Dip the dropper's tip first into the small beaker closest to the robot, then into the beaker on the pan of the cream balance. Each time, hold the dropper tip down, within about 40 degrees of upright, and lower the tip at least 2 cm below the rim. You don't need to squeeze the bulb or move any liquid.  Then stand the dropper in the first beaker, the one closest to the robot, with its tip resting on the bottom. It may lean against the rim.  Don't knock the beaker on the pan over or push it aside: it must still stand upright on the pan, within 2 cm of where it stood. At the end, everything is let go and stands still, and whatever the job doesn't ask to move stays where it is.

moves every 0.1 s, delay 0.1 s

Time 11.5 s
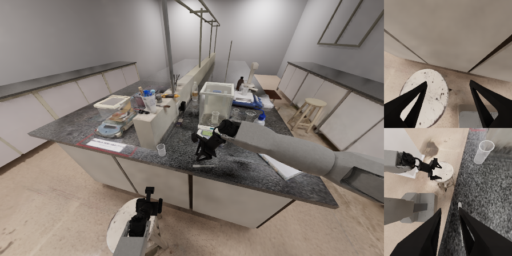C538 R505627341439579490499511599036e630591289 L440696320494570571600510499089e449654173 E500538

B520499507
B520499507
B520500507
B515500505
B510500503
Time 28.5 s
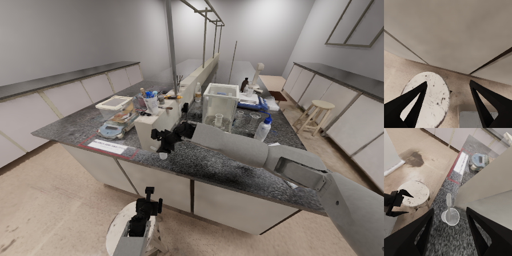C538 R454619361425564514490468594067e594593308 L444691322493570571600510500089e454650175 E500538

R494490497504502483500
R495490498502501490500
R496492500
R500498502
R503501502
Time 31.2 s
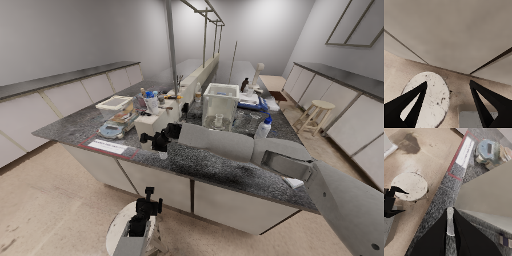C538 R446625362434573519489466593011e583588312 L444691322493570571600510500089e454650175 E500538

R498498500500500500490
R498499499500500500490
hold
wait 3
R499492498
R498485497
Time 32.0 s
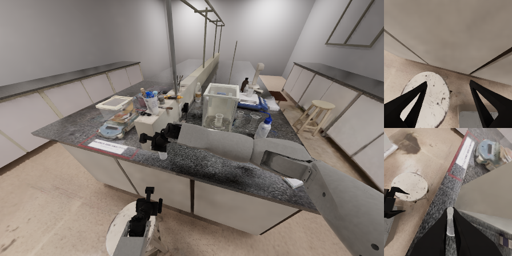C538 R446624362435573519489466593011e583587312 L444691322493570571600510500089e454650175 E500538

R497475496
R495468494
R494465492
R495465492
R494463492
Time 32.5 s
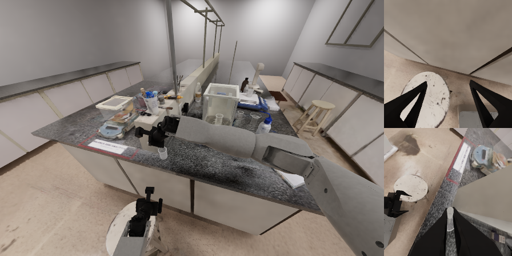C538 R444612360435573520490466593011e582582314 L444691322493570571600510500089e454650175 E500538

R494460492
R505462495e508473506
R517466497500500500490e518472505
R532476505501502499490
R541488511500503499490
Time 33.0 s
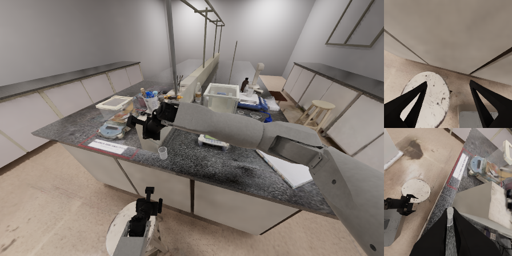C538 R445595355434573518488466593011e585573316 L444691322493570571600510500089e454650175 E500538

R543495510499503499490
R530498506
R528496504499502500490e526485497
R531494503498502500490e529481496
R539488507
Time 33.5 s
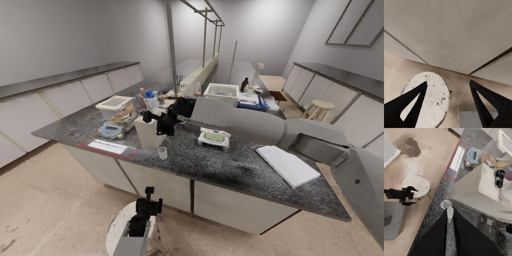C538 R461593357436575519492469595011e598569314 L444691322493570571600510500089e454650175 E500538

R531489510501502500490
R531493508500503499490
R532494503
R537493503499502499490e531483490
R530493508e525481492
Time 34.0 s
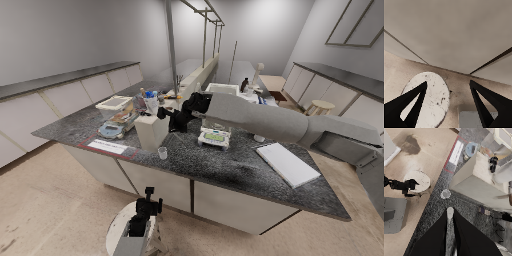C538 R476590360438576520494470595011e611564311 L444691322493570571600510500089e454650175 E500538

R531490509
R532489506500502500490
R538492504
R530495507
R530493508499503500490e522485488
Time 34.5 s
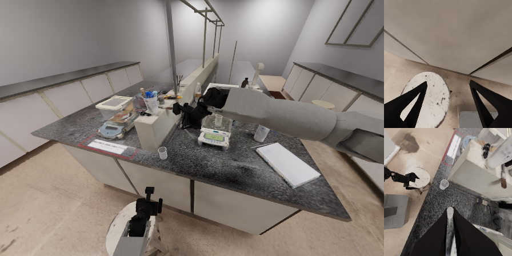C538 R492587363439576521497471596011e623558306 L444691322493570571600510500089e454650175 E500538

R532492505e524484487
R538489506500502500490
R530490508501503501490
R529493508500503501490
R531494506499502501490e520492485
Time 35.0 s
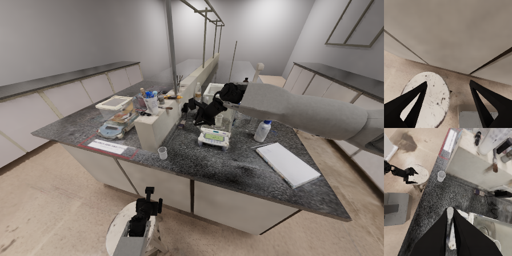C538 R506584366440577522501472596011e633553300 L444691322493570571600510500089e454650175 E500538

R537494507499502502490
R528492508
R527494508500503502490
R529495507499502502490
R537494509499503503490
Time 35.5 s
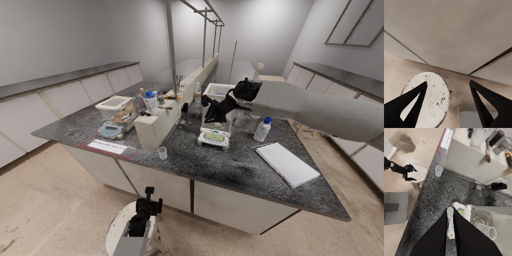C538 R519582369439576523503473596011e641552294 L444691322493570571600510500089e454650175 E500538

R541493513499504504490
R541493515499504505490
R538494514499504505490
R537495514498504506490
R537497515498504507490
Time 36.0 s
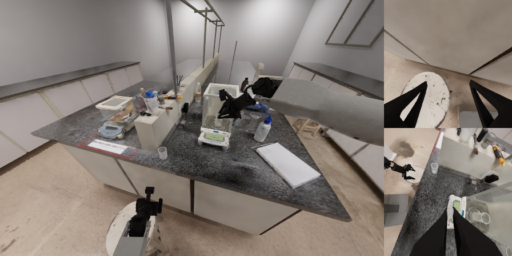C538 R536579374434571525510475596011e650552286 L444691322493570571600510500089e454650175 E500538

R537498515499505506490
R537499515499505507490
R536498516498504508490
R535499517498504508490
R535499518499505508490e507514490
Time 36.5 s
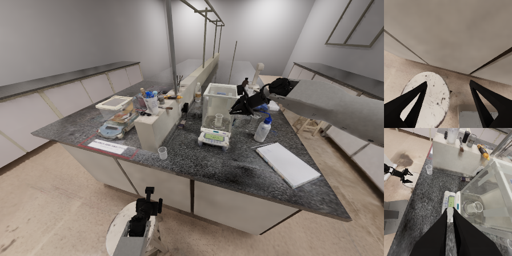C538 R552577382428563528519480596011e655555280 L444691322493570571600510500089e454650175 E500538

R534499518499505509490e506515491
R533504517498505509490
R534508518497505509490
R533503520498505511490
R531499520499505511490
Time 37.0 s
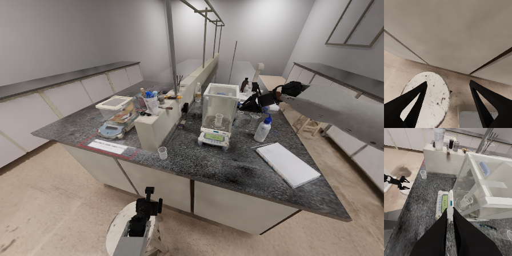C538 R567576392421552532529486595011e657560277 L444691322493570571600510500089e454650175 E500538

R532500521499505511490
R532502522499505512490
R530503522499505511490
R528504522499505512490
R525502522499504513490e492517506
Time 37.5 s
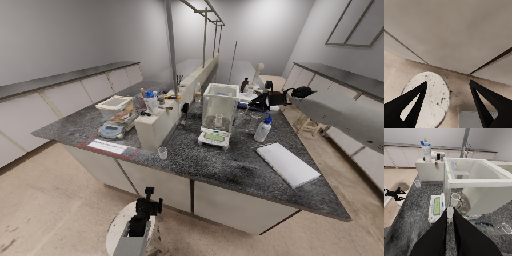C538 R583574403415535539539494592011e657564277 L444691322493570571600510500089e454650175 E500538

R523503521499504511490e491517507
R514508513498503507490
R511508509499502506490
R511502509500502506490
R512500511500502506490
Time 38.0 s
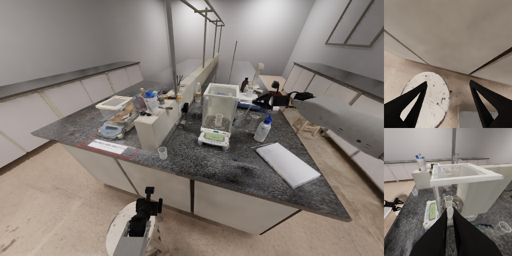C538 R591575411413522543545502589011e654569279 L444691322493570571600510500089e454650175 E500538

R511500509499502505490
R508500507500501504490
R506501505500501503490
R506501505500501503490
R506500505500501503490
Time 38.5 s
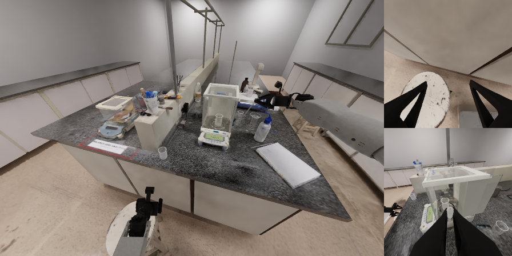C538 R596575415413516546547505588011e652571281 L444691322493570571600510500089e454650175 E500538

R506500505500501503490
R504500504
R502500502
hold
hold
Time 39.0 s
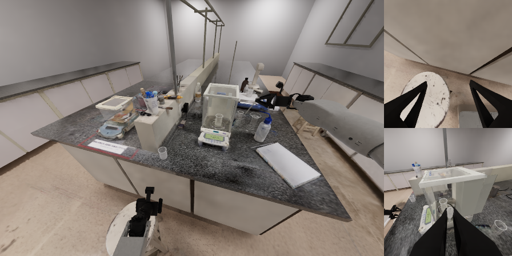C538 R598575416413514547548507587011e650572283 L444691322493570571600510500089e454650175 E500538

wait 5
R489501506499501507490
R477502513498502513490
R468508517496502514490
R464511516496501513490
R465509515497501512490
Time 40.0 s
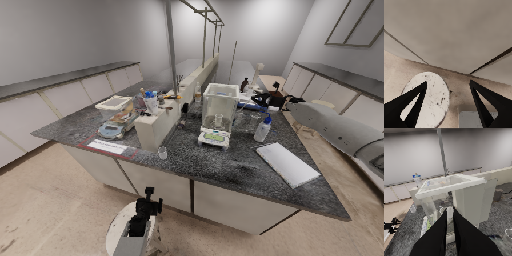C538 R591574421413500549548517586011e646576286 L444691322493570571600510500089e454650175 E500538

R470506514497502512490
R473506510498501509490
R474509506499500507490
R476511505500500505490e485517506
R477511504500500504490e485517505
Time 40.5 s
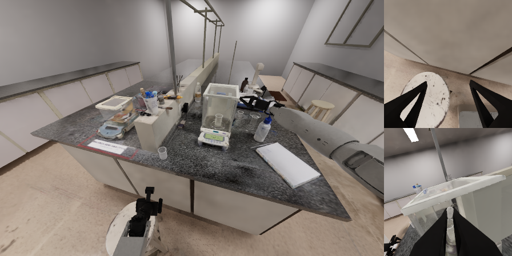C538 R577576427415486551546528584011e638583291 L444691322493570571600510500089e454650175 E500538

R478518502499500500490
R481522501499500496490
R485521501499500494490
R488516502499500495490
R492510501500500497490
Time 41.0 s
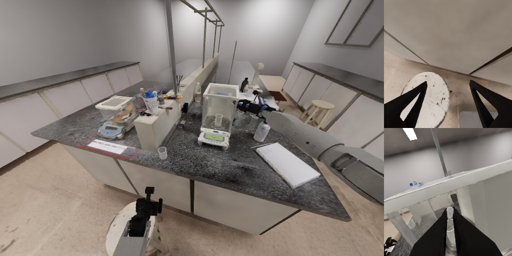C538 R569583428415488551547528584011e633587292 L444691322493570571600510500089e454650175 E500538

R492509501500500497490
R495510501
R496510501499500498490
R497506500
R497507500500500498490
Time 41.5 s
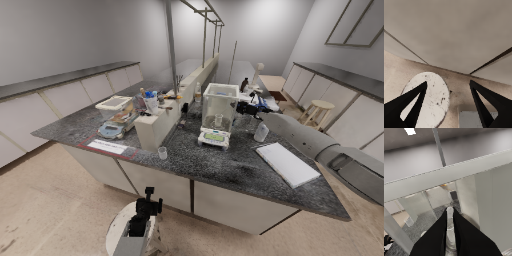C538 R566587428415491551548526584011e632588293 L444691322493570571600510500089e454650175 E500538

R497508500
R496509501499500498490
R496510501
R497507500
R498503500
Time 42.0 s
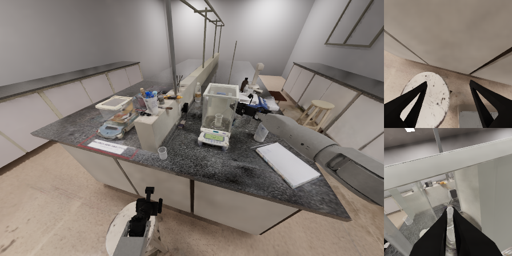C538 R565590428415493551548526584011e631588293 L444691322493570571600510500089e454650175 E500538

R499503500
R499502500
R499502500
R499502500
hold
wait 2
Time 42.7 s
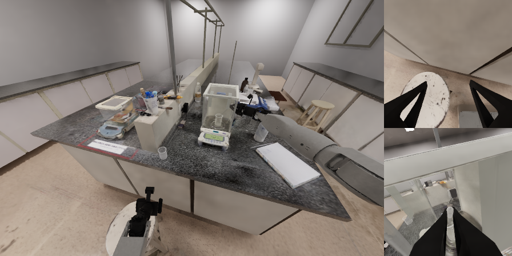C538 R565590428415493552548526584011e632588293 L444691322493570571600510500089e454650175 E500538

hold
R505491499501500501490
R510482498501500504490
R514477498501500505490
R518474498502500506490
R520476498501500504490
R520478498
R525481497500500499490
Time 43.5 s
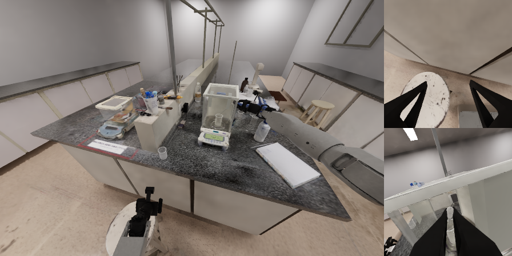C538 R570582427415487551546528584011e634587292 L444691322493570571600510500089e454650175 E500538

R530482496501500497490
R535486491501500493490
R538489487501500491490
R527492490501501494490e515496489
R527494488502500494490e515497487
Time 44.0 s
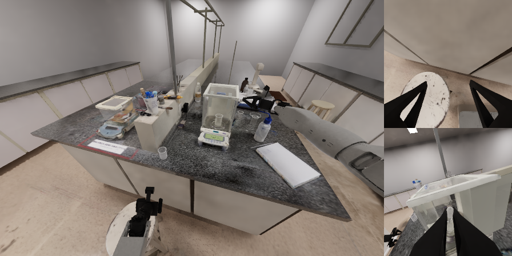C538 R584576424414494550548523585011e641581288 L444691322493570571600510500089e454650175 E500538

R525499482501498492490
R524504481501498491490
R523497478501500489490
R514494472500500487490
R496493470499500487490
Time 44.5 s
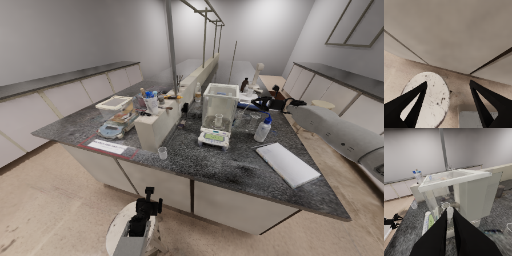C538 R593577415413508548549514586011e650578281 L444691322493570571600510500089e454650175 E500538

R484496472498500488490
R477500474497500490490
R473501476497499491490e509499488
R474501476497499491490e507500491
R473502476497499492490
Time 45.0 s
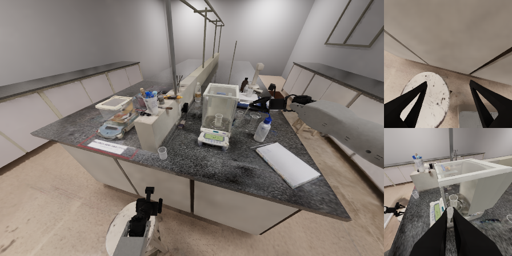C538 R583576403416527548551508585011e658574273 L444691322493570571600510500089e454650175 E500538

R485503484498500495490
R483503486499498496490
R478504485499498496490
R471505481498497495490
R467505482499495497490
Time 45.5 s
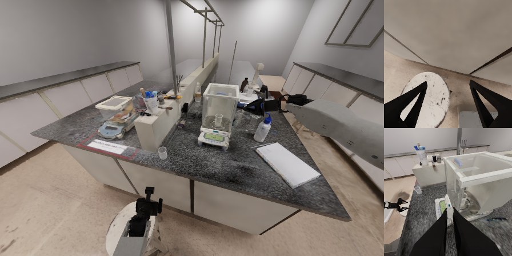C538 R572578394418536545550506586011e659574271 L444691322493570571600510500089e454650175 E500538

R466506485500493499490
R465507485501493500490
R463509486501492502490e489514509
R463509488502491503490e487517510
R462514489501490504490
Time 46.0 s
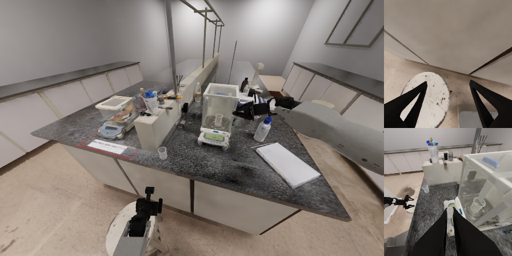C538 R555581387414536536540504591011e656576274 L444691322493570571600510500089e454650175 E500538

R476511493500494502490
R478508494500494502490
R474508493501493503490
R467508491502491505490
R475507493501494503490
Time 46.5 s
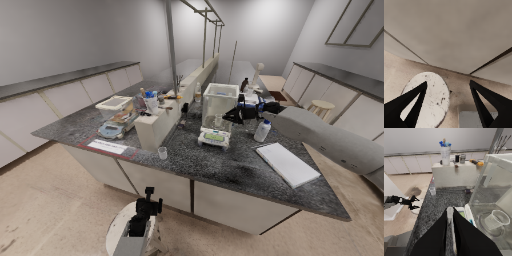C538 R541585383408531525528504596011e651582279 L444691322493570571600510500089e454650175 E500538

R475510492500494502490
R473509493501493503490
R467510491502491504490e479519512
R475507493501493503490e484516509
R474511492500493504490
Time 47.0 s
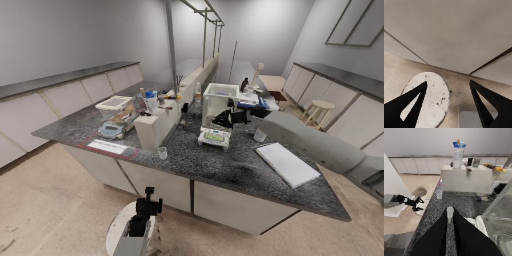C538 R527589379405526514515502599011e643587284 L444691322493570571600510500089e454650175 E500538

R473511492501493504490
R470508493501492504490
R476505493500494502490
R479505494500495502490
R484504496501496502490
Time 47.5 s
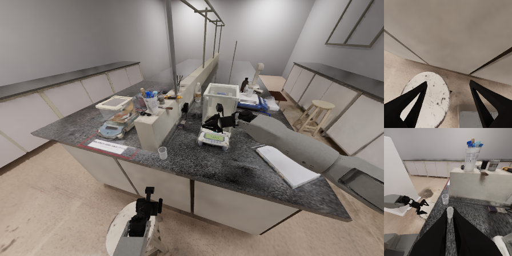C538 R514593374402521502503502600011e635592288 L444691322493570571600510500089e454650175 E500538

R486505497501496502490
R486504496501496502490
R488505497500497501490
R491504498500498501490
R493503498500498501490e492508501
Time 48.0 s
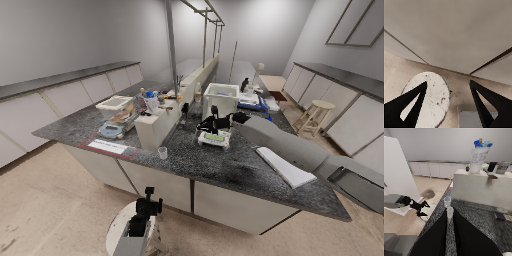C538 R508595373402518497497500600011e631594291 L444691322493570571600510500089e454650175 E500538

R494502498501498501490e492508501
R493504498500498501490
R493503498500498501490
R496501499
hold
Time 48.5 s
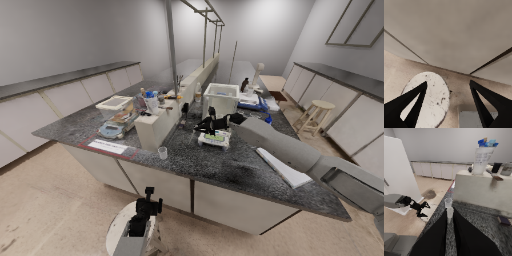C538 R505596372402517495494499600011e627596292 L444691322493570571600510500089e454650175 E500538

hold
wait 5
R485500499
R470500499
R468499497
R465499495
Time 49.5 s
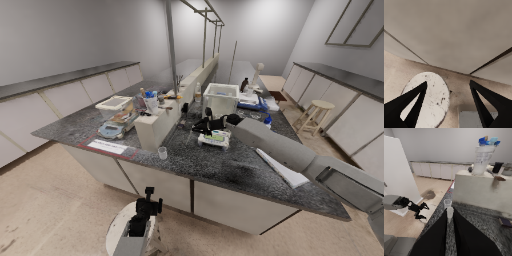C538 R499597372402517495495499600011e624598293 L444691322493570571600510500089e454650175 E500538

R464497498
R470496499
R467496497e475508508
R465497498500499501490e472509508
R469498499
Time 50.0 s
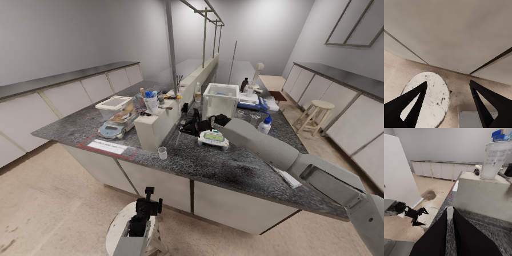C538 R484597371402517494494499600011e614600297 L444691322493570571600510500089e454650175 E500538

R466501496
R464502498
R474500499
R480505497
R485511499
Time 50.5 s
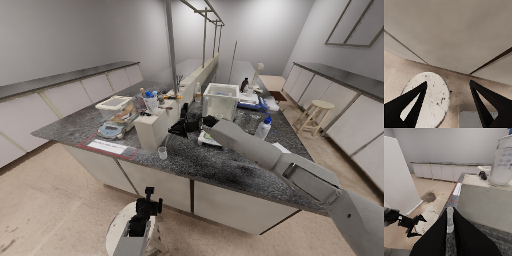C538 R469598370401516493493500600011e603603300 L444691322493570571600510500089e454650175 E500538

R490519501
R493523500
R494524498e490514494
R494523499e490514494
R495514498
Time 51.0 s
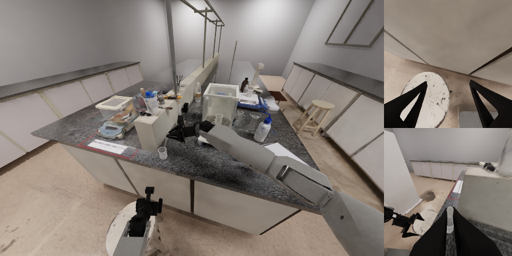C538 R466608370402517494493499600011e599606300 L444691322493570571600510500089e454650175 E500538

R496510499
R496509500
R496511501
R497507500
R497507498
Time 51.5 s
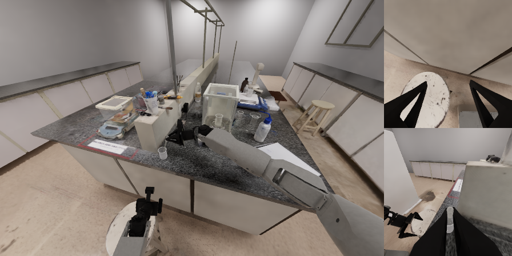C538 R465614371401516494494499600011e597609298 L444691322493570571600510500089e454650175 E500538

R497506498
R497506499
R497505499
R497505499
R497506499
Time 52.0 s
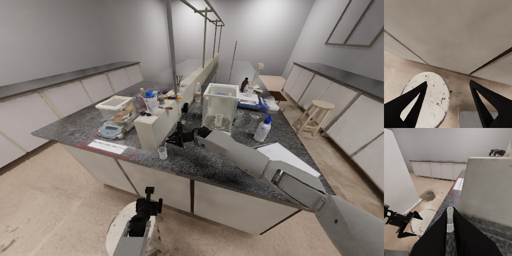C538 R464617370401516494494500600011e596610298 L444691322493570571600510500089e454650175 E500538

R498505499
R498503499
hold
hold
R498498499
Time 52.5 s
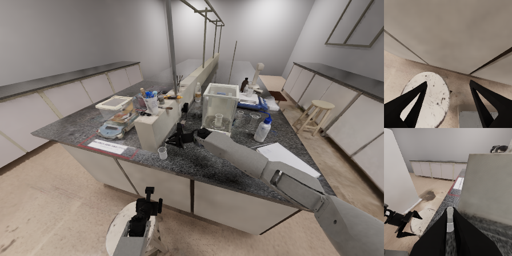C538 R464619370401516494494500600011e595611298 L444691322493570571600510500089e454650175 E500538

R498499500
R499499500
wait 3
R500500500500500500539
R500500500500500500539
R500500500500500500531
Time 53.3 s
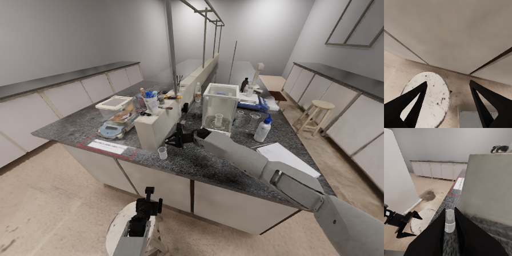C538 R463619370401516494493500600029e595611298 L444691322493570571600510500089e454650175 E500538

R500500500500500500511
hold
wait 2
R511491500500500500505
R522481501500500500505
R530477503500500500508
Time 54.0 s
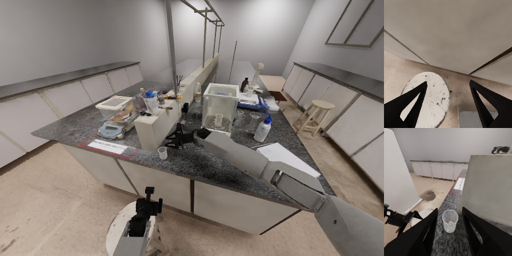C538 R464618369402516493492500600051e597610297 L444691322493570571600510500089e454650175 E500538

R533474508500502500506
R531475506500501500508
R529476502500500500506
R518486502
R508494502
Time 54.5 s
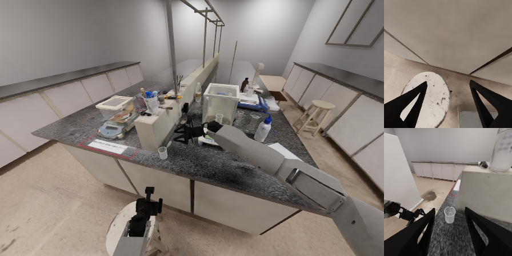C538 R478606371402516493493500600061e607606297 L444691322493570571600510500089e454650175 E500538

R501499501
hold
hold
hold
hold
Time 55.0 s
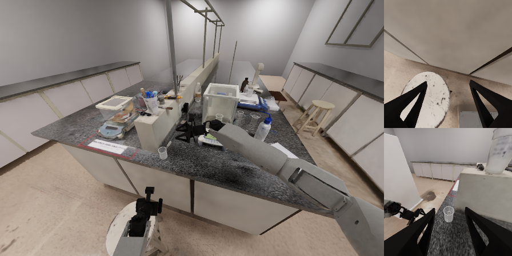C538 R479605371401516494493499600062e608606297 L444691322493570571600510500089e454650175 E500538

hold
hold
hold
hold
hold
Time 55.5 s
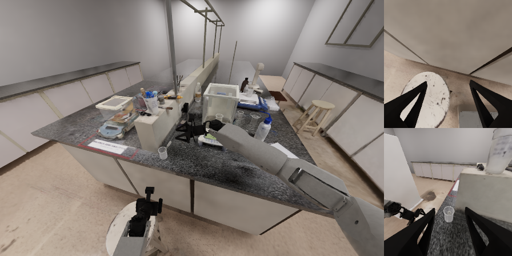C538 R479605371401516493493500600062e608606297 L444691322493570571600510500089e454650175 E500538

hold
hold
hold
hold
hold
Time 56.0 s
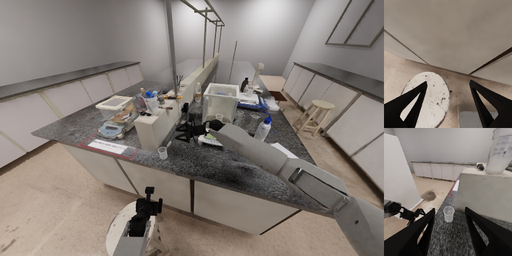C538 R479605371401516493493500600062e608606297 L444691322493570571600510500089e454650175 E500538

done
